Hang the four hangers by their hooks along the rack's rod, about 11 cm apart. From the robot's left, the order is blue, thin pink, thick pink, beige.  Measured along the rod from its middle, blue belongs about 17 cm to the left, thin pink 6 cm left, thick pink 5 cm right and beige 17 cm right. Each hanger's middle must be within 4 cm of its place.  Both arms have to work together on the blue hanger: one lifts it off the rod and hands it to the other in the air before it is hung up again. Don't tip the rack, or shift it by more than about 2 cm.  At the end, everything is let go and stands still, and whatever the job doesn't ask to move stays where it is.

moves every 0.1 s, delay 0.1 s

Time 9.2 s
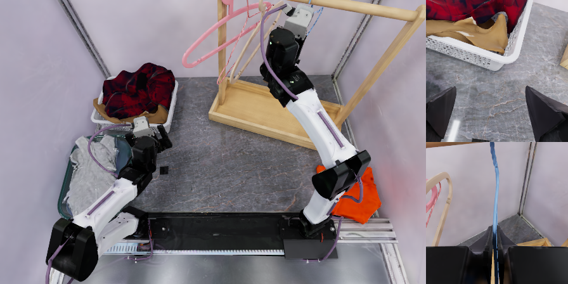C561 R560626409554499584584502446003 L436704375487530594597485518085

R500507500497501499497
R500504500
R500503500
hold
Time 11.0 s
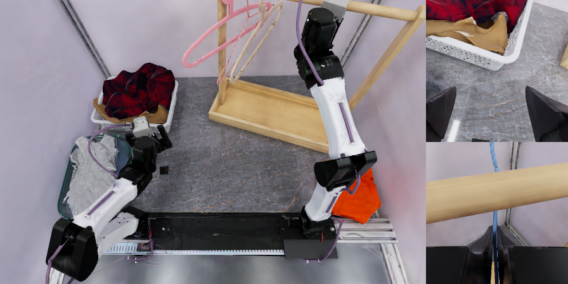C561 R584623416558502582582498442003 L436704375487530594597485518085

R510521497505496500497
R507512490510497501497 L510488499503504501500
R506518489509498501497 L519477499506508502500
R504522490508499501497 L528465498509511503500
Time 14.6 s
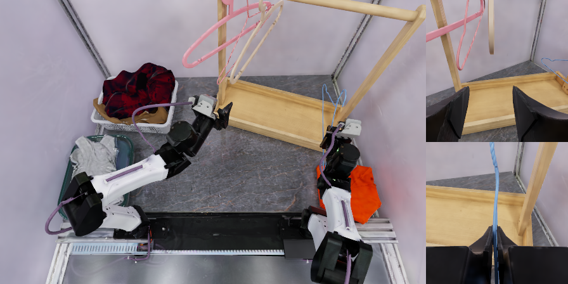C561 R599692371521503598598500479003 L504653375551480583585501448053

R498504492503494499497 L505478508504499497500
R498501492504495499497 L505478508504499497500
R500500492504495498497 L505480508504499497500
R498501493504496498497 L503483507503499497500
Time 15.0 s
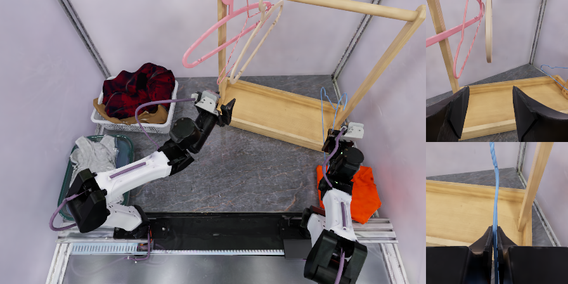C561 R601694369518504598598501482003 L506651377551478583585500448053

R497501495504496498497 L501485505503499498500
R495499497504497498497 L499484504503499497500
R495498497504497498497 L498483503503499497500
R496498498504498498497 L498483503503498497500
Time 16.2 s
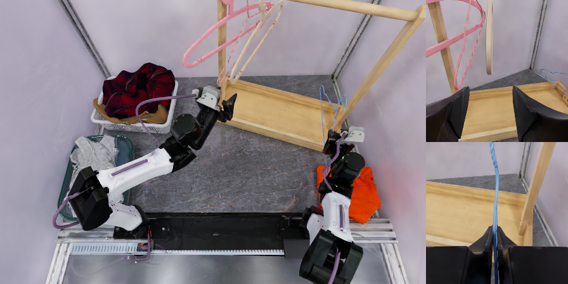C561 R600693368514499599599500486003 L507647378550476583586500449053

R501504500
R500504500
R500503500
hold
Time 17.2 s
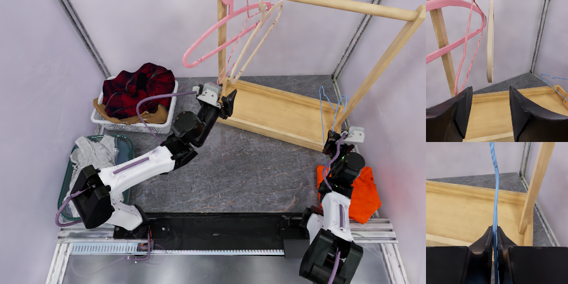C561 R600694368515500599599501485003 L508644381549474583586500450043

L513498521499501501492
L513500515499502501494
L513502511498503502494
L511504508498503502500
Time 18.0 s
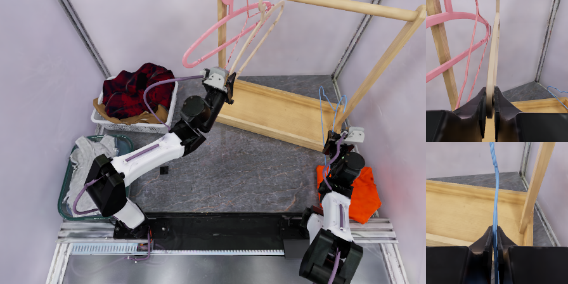C561 R600694368515500599599501485003 L511640390546472584588499452007

L506509499497503502494
L506509499497503502494
L505501497497503502494
L503492496498503502494
L502493496498502502494
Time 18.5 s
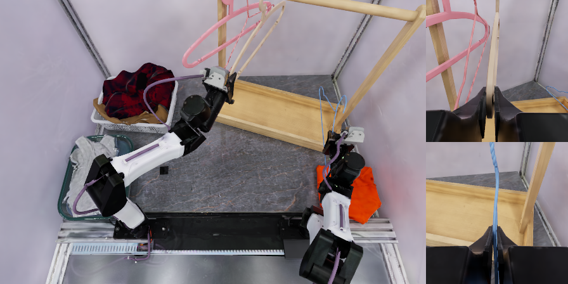C561 R600694368515501599599501485003 L512640390547473584587499451008

L501495496
L500497496
L500497496
L499498496
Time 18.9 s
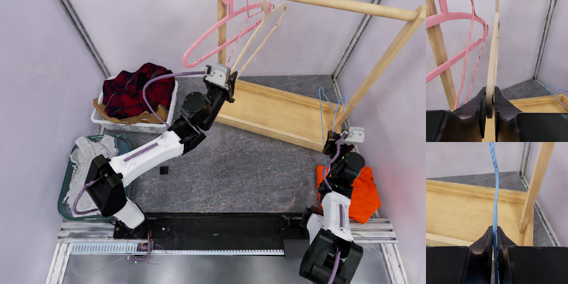C561 R600694368515501599599501485003 L513639390548474584587500450008

L499498497
L499498497
L499498497
L499498497
L499498498
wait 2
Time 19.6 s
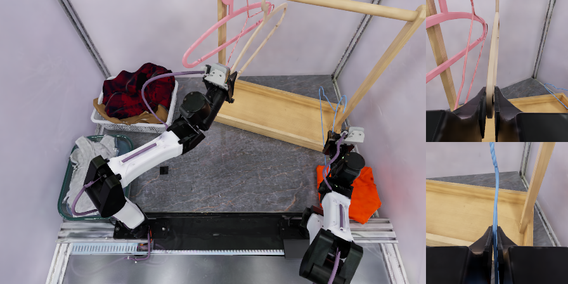C561 R600694368515501599599501485003 L512639390548475584587500450008

hold
L513498496502501498494
L526498492503501496494
L539497489503502495494
L547496488504502495494
L541495492504500495494
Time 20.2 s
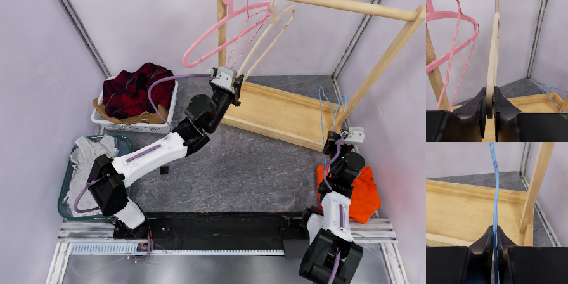C561 R600694368515501599599501485003 L520639386551475582585499447008

L537494492504499496494
L537492492503498496494
L533491492503498496494
L536492491503499497494
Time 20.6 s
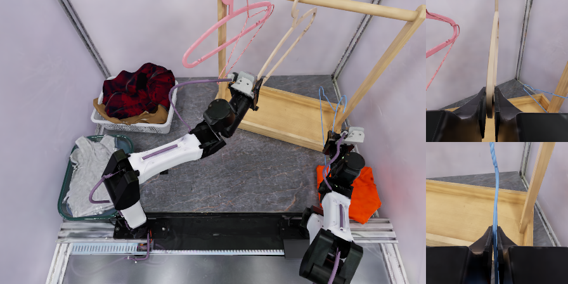C561 R600694368515501599599501485003 L533639382554473580582498443007

L536494490503498498494
L533494493503498498494
L536497491502498498494
L538500490501499499494
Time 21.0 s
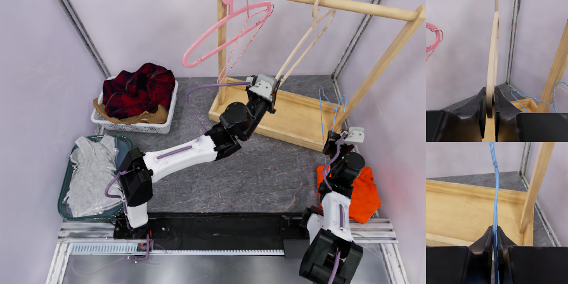C561 R600694368515501599599501485003 L544637377556471578581497441007

L534500492
L537501490501499500494
L538502490501499500494
L535501492
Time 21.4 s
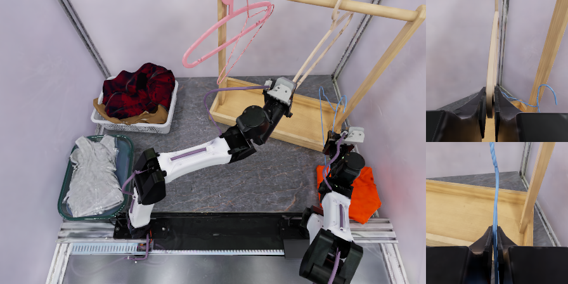C561 R600694368515501599599501485003 L556636373557471577580497440007

L536502490501499500494
L537503489501500501494
L535505491
L532509492
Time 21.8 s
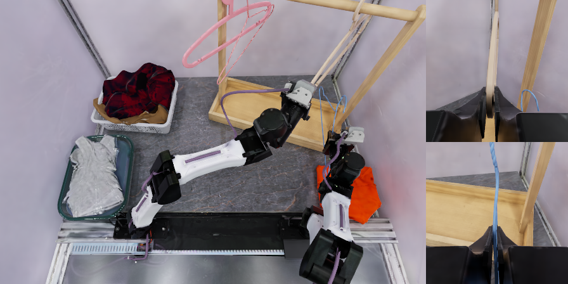C561 R600694368515501599599501485003 L567635369558470575578496438007

L526516495
L521521498
L513519501
L507513502
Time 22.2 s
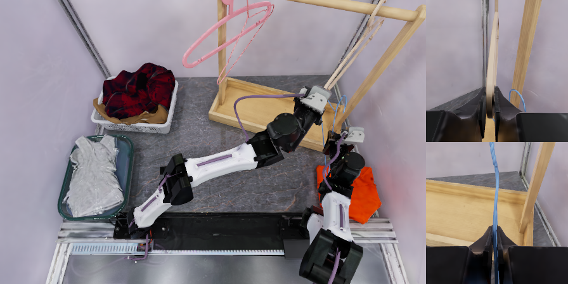C561 R600694368515501599599501485003 L575638367560470574577497437007

L503505502501497499526
L501500501501498498526
L501500501501498498523
L502503501
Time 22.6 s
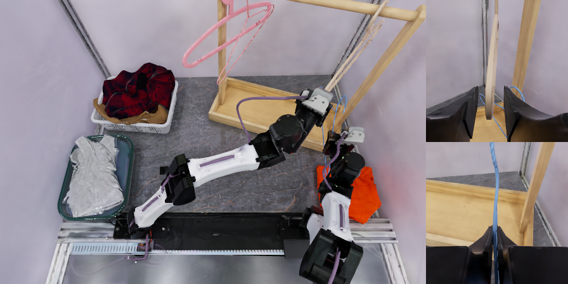C561 R600694368515501599599501485003 L576640367560471575578498437031

L502504501
L502505501
L503506500
L491505491
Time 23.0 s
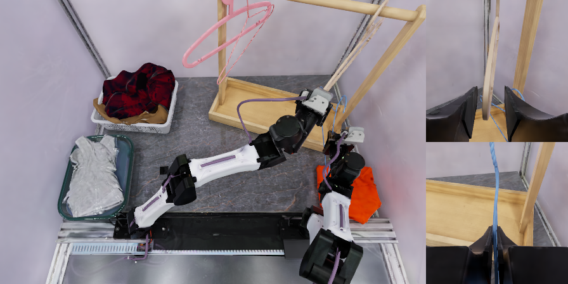C561 R600694368515501599599501485003 L576640367558469575579497438032

L479503482
L466502475500500501509
L454484470500500498509
L445464470502500493507
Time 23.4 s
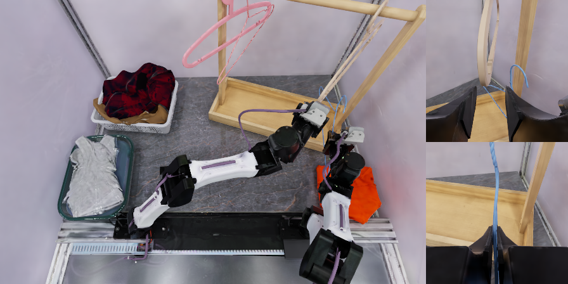C561 R600694368515501599599501485003 L574651363561477576579503438037

L452457479502499490500
L452467485501499492500
L453483489499498496500
L450502488497498501500
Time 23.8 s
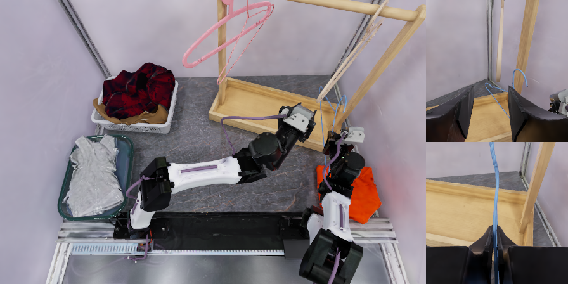C561 R600694368515501599599501485003 L561642356559471576579498438041

L460500490
L458496492497499500500
L455496494497499500500
L448505495495499502500
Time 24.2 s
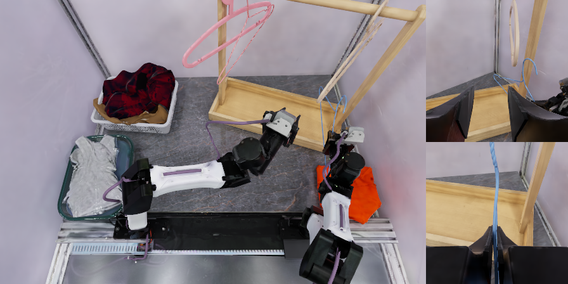C561 R600694368515501599599501485003 L550644354558475577580500440041

L457503497495499501500
L457505501494499502505
L456511505493499503505
L451523508492498507500
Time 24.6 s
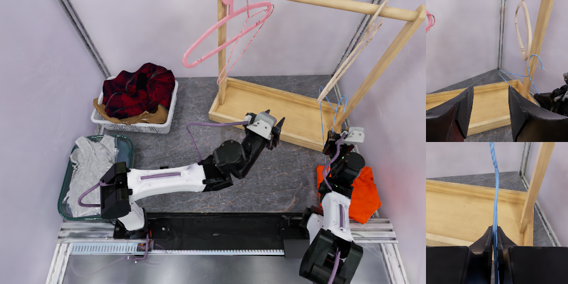C561 R600694368515501599599501485003 L539643352558477578580498440043

L459520508493498506500
L460517509493499505500
L460519510492500506500
L455526513491500508500
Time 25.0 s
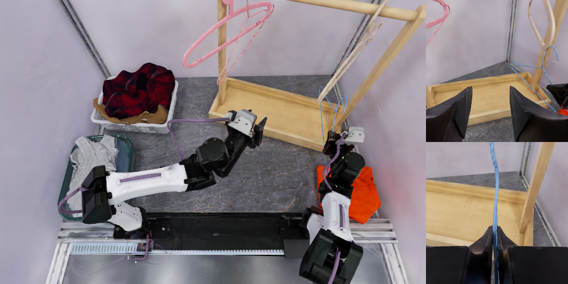C561 R600694368515501599599501485003 L525646355555483582583498444045

L464523510492501506500
L466522510493502505500
L467524513492502506500
L461529518491502508500
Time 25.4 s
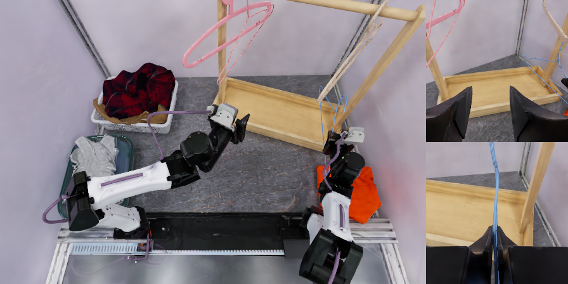C561 R600694368515501599599501485003 L514648360554489584584499446045

L468524514492502506500
L471522515493503505505
L474522518493504504505
L470525526493504505500
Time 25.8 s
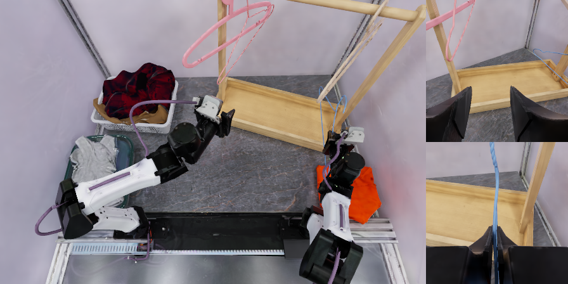C561 R600694368515501599599501485003 L504650367552493585585500448049

L476523519494503504500
L482518517495505503500
L488514516496506501500
L488512520496506501500
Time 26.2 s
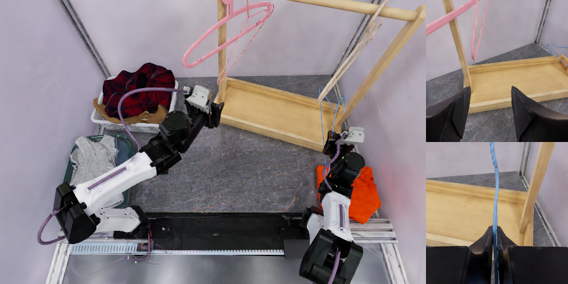C561 R600694368515501599599501485003 L497653375552497585585501448049

L488512521496504501500
L495510516496504500500
L502505511497505499500
L504499509498504498500
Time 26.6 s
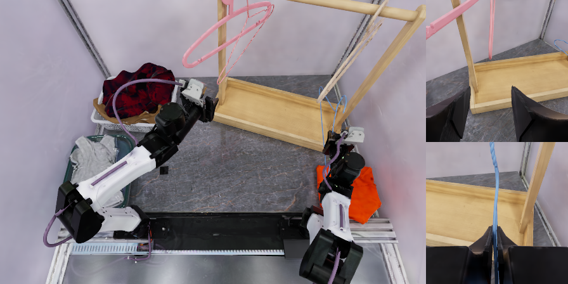C561 R600694368515501599599501485003 L494656382553500585585502447049

L504497508499503498500
L503497508499502498500
L502497508499501497500
L501496509499501497500
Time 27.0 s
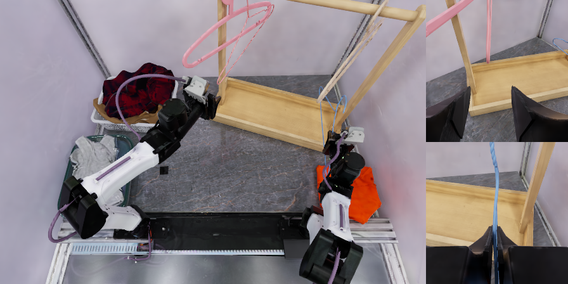C561 R600694368515501599599501485003 L496657385554501584584502446049

L501495509499501497500
L499494507500501497500
L498494504500501497500
L497494501500501497500
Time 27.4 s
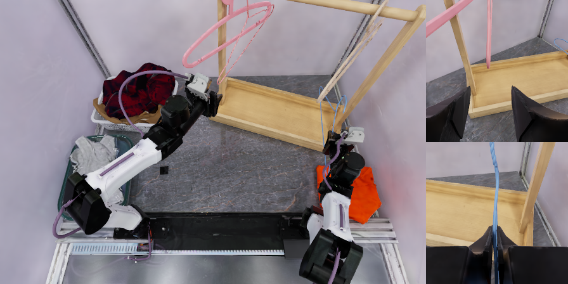C561 R600694368515501599599501485003 L497657387554502584584502446049

L497494501500501497500
L497494501500501497500
L497494501500501497500
L497494501500501497500
L498494500
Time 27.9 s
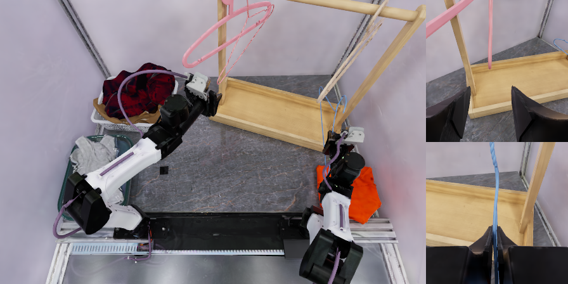C561 R600694368515501599599501485003 L496657387554502584584502446049

L499495499
L500496498
L499497498
L499497499
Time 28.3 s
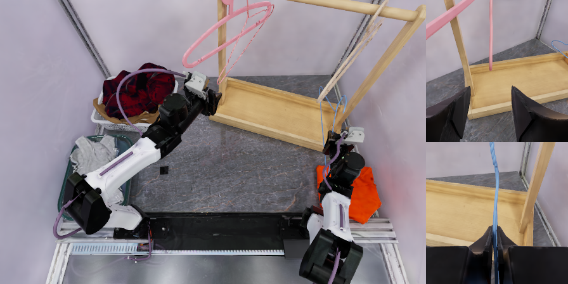C561 R600694368515501599599501485003 L496657387555501583583500445049

L499497499
L499497499
L499498499
L499498499
L499498499
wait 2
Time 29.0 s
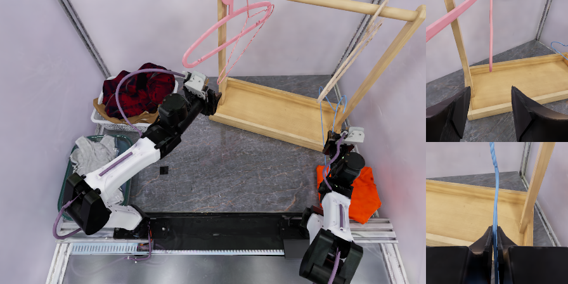C561 R600694368515501599599501485003 L496656387555500583583500445049

hold
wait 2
L504501507500499500494
L509501515500499500494
L515501524500499500485
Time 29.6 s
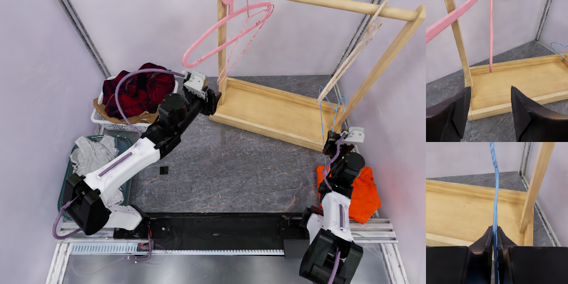C561 R600694368515501599599501485003 L496654388555499583583500445044

L519505530499500501489
L516512527498499502493
L513513524497499502494
L510510519498500502494
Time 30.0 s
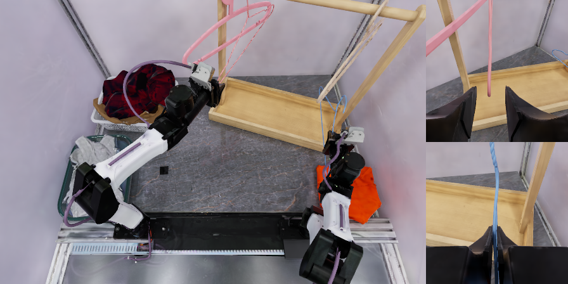C561 R600694368515501599599501485003 L501654394555499584584500445034

L508506516499500501495
L505509512498500501471
L504511508498500502472
L504511506498500502483
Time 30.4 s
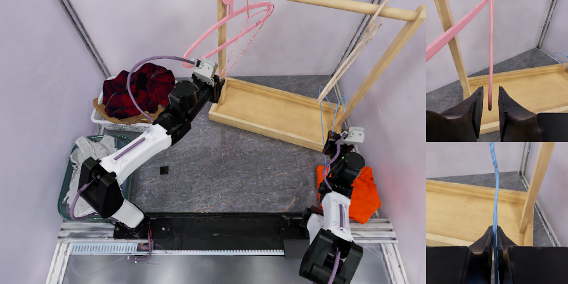C561 R600694368515501599599501485003 L503653397555498584584500445003

L503512506498500502500
L503512505
L503511505
L501501503
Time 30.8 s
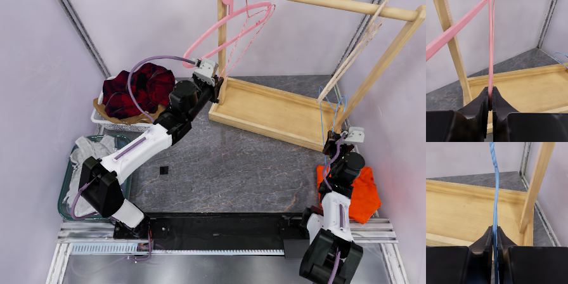C561 R600694368515501599599501485003 L503653398555498584584500445003

L500492500
L499492499497500502498
L498496498
L498501498
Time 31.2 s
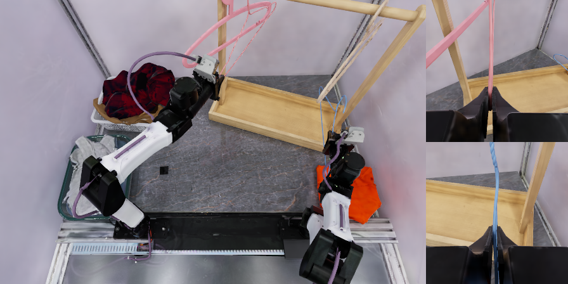C561 R600694368515501599599501485003 L504650398555499584584500445003

L498504499
L498502499
L499502499
L499502499
L499502499
L499502499
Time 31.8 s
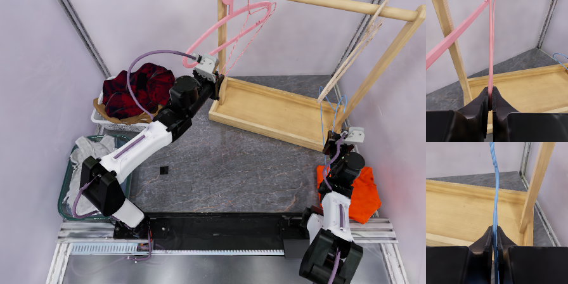C561 R600694368515501599599501485003 L504651398555500584584500445003

L499502499
L499503499
L499502499
L499502499
L499502499
L499502499
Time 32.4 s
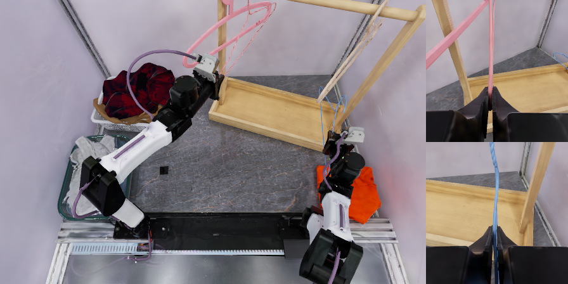C561 R600694368515501599599501485003 L503651398555500584584500445003

hold
hold
hold
hold
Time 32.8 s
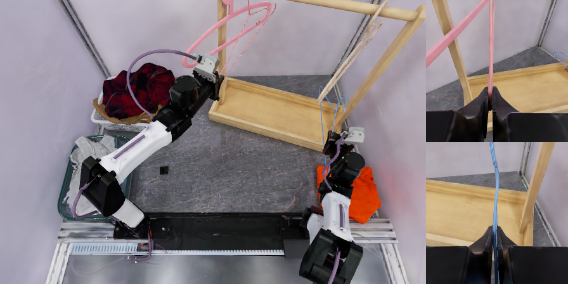C561 R600694368515501599599501485003 L503651398555501584584500445003

L512500495502499500498
L524499489503498500498
L537498484503498500498
L547497482503497500498
L542495488504496500498
L538492491504494499498
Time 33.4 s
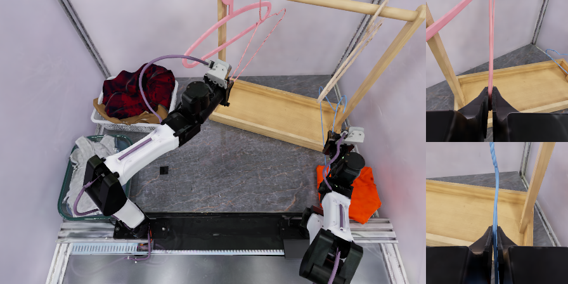C561 R600694368515501599599501485003 L513652392555502583583500445003

L536490492504493499498
L535492492504494499498
L534495492504495499498
L526502494504496499498
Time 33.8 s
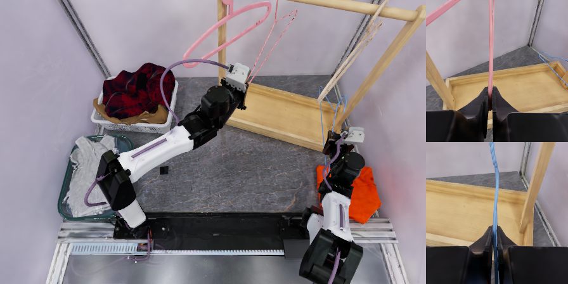C561 R600694368515501599599501485003 L524652388553502585585502447003

L520506497504496498498
L515505499503497498498
L512504499503498499498
L510503499503499499530
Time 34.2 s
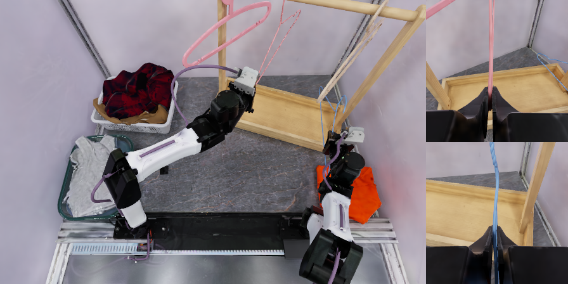C561 R600694368515501599599501485003 L528653387551501586586502449003

L509503499503499499530
L509503499502499499525
L509503499
L509504499
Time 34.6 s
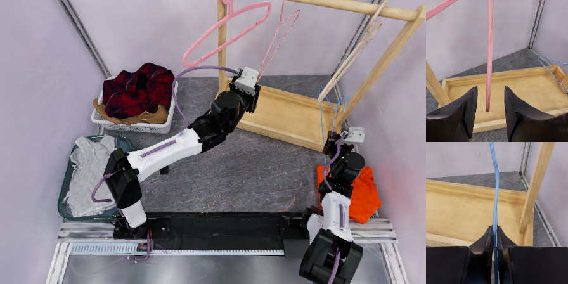C561 R600694368515501599599501485003 L529653387550500587587501450032

L506501500
L501497500
L490495489
L482496477
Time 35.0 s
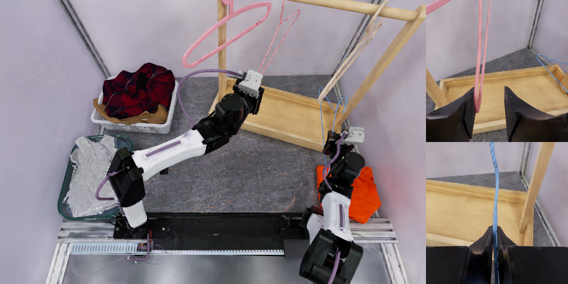C561 R600694368515501599599501485003 L531654387550499587587502450032

L471498468500500500509
L463490462501501499509
L457481464502500497507
L467481475502500496500
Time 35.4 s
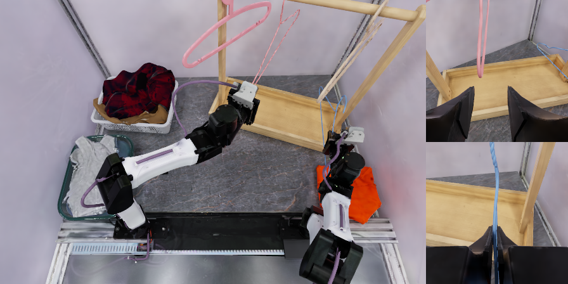C561 R600694368515501599599501485003 L525658378550502586586504450040

L466487481501502497500
L464496485500504499500
L457505484499506502500
L464501488499506501500
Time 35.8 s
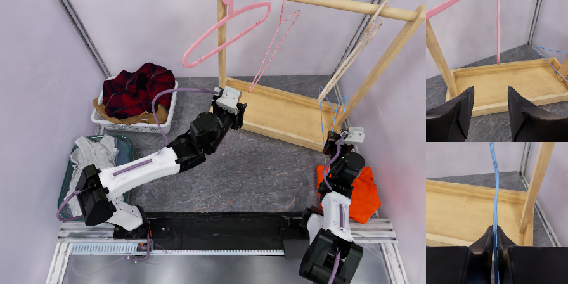C561 R600694368515501599599501485003 L514653372551498586586502449040

L463497491499507501500
L463501493498510502500
L458511494496512504500
L468513493496511504500
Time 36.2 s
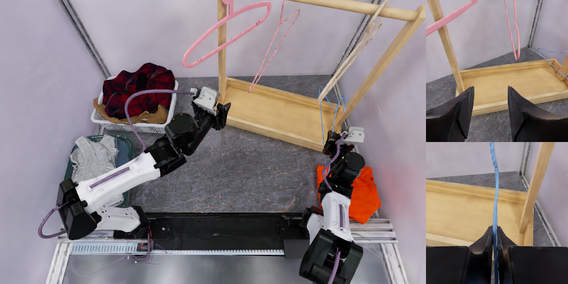C561 R600694368515501599599501485003 L501649371553494584585501447040

L471511493496513503506
L472512494495515503506
L464516498494515504500
L472515496494513503500
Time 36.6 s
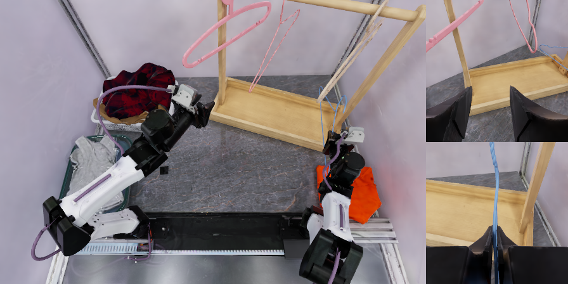C561 R600694368515501599599501485003 L486648374558495581581503442046

L477512495494516502500
L479514498493517502500
L470515505493517503500
L478513501493514501500
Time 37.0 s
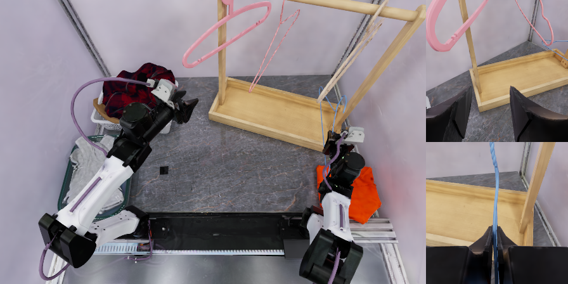C561 R600694368515501599599501485003 L477648376563495578578504437046

L486510504493516500500
L489507510494516500500
L482504520494514500500
L485499515496511499500
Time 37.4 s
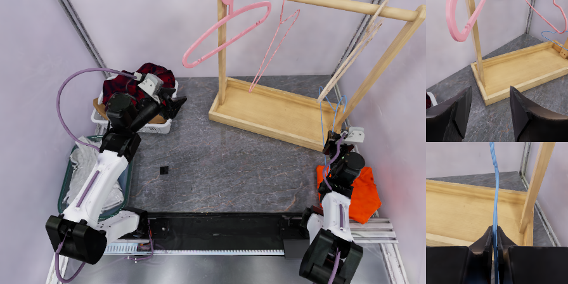C561 R600694368515501599599501485003 L468651382569500573573502431046

L495493514499510498505
L502490514500509498505
L501489519501507498500
L497492521500504498500
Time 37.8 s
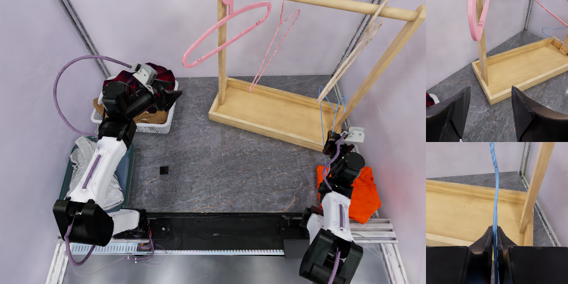C561 R600694368515501599599501485003 L465652390573501569569501427050

L497494516499503498500
L501493510499503498500
L504491507500503498500
L505491504500503498500
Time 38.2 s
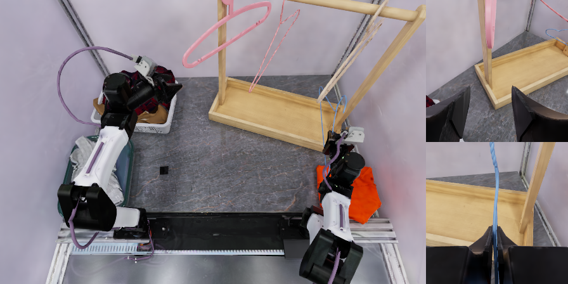C561 R600694368515501599599501485003 L465652397573501568568501427050

L506493504499503498500
L507494504498502498500
L508494504498502498500
L509494503498502498500
